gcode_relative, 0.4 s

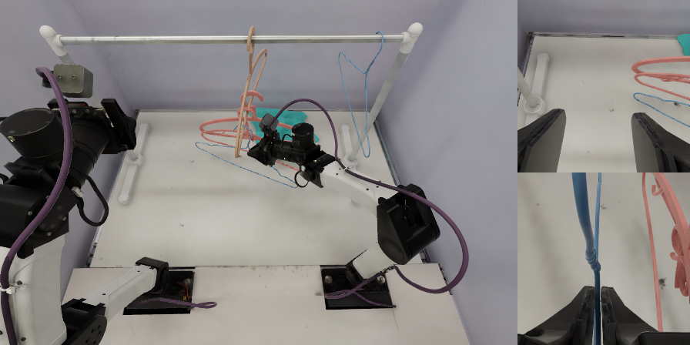R 359 19 216, 39 90 -22, 92 -40 -1, 4. L 251 291 473, 98 1 -19, 1 -100 0, 44. Camera -105 14 851, 52 -2 -86, -2 -100 2

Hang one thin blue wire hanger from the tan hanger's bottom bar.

T1 G91 G1 X2.7 Y-0.1 Z-2.0 A0.0 B0.0 C0.0 S0.0
T2 G91 G1 X0.0 Y0.0 Z0.0 A0.0 B0.0 C0.0 S43.5
